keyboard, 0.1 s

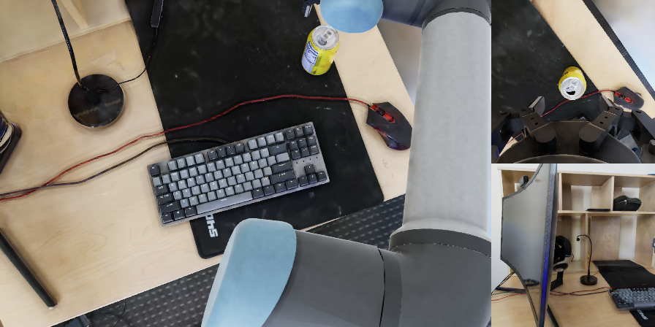R 157 772 414, -1 100 -5, 94 -1 -34, 85. Camera 966, 0 98 19, 100 0 0

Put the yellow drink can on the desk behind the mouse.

> a1
